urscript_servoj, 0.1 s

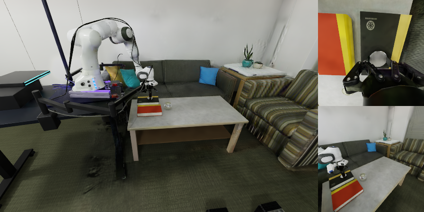R joints 46 75 -12 -96 47 164 5, 478 258 64, -3 -2 -100, 17 99 -2, 64. Camera 193 -1077 744, 24 83 -50, 96 -28 0
servoj([0.8025, 1.3007, -0.2155, -1.6681, 0.8134, 2.8706, 0.0891])
rq_move(72)

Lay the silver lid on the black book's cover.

servoj([0.7956, 1.3353, -0.2161, -1.6195, 0.8264, 2.8881, 0.1054])
rq_move(187)
